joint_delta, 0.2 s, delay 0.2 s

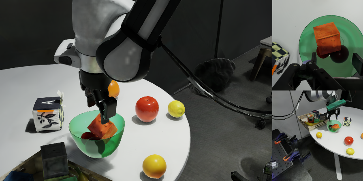R joints 7 31 -11 -116 -20 157 -47, 641 -68 130, 18 -24 -96, -87 42 -27, 68. Camera 197 559 576, 42 -79 -45, -88 -47 0

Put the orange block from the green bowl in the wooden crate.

R470484513470470540409499
